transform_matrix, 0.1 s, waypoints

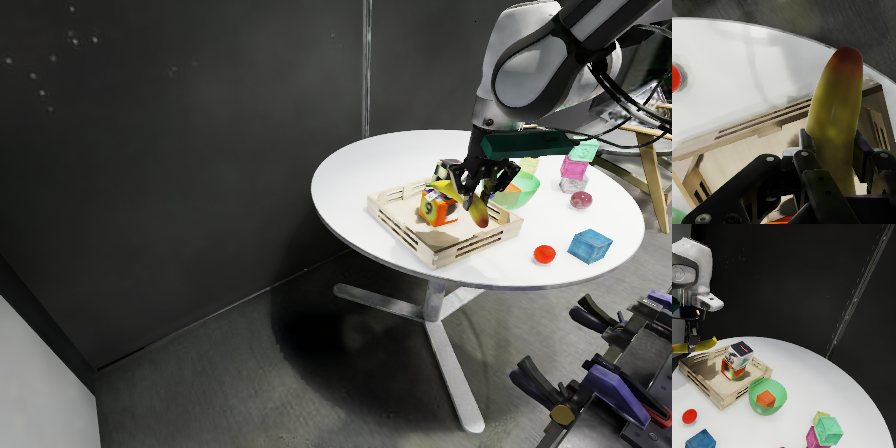R 518 -20 162, 1 0 -100, 53 85 0, 31. Camera 215 545 525, 67 -47 -57, -59 -81 -4
matrix: -0.849 0.528 0.011 0.518 0.528 0.849 -0.003 -0.020 -0.011 0.004 -1.000 0.162; gripper: 0.031

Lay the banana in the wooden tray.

matrix: -0.838 0.545 0.002 0.600 0.545 0.838 -0.004 -0.009 -0.003 -0.002 -1.000 0.151; gripper: 0.000
